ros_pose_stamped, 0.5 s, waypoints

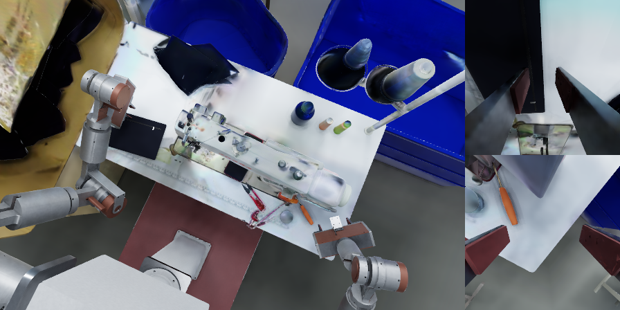R 392 -421 100, 28 0 -96, 63 -76 19, 84. L 458 369 59, 1 0 -100, 100 9 1, 31. Camera 339 -88 1141, 12 6 -99, 42 -91 0
right_pose: {position: {x: 0.3919, y: -0.4213, z: 0.0997}, orientation: {x: 0.928, y: 0.345, z: 0.134, w: 0.051}}
right_gripper: {position: 0.0840}
left_pose: {position: {x: 0.4582, y: 0.3692, z: 0.0594}, orientation: {x: 0.674, y: 0.739, z: 0.003, w: 0.005}}
left_gripper: {position: 0.0308}

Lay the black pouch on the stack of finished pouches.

left_pose: {position: {x: 0.4569, y: 0.3699, z: 0.0555}, orientation: {x: 0.657, y: 0.754, z: 0.000, w: 0.003}}
left_gripper: {position: 0.0303}
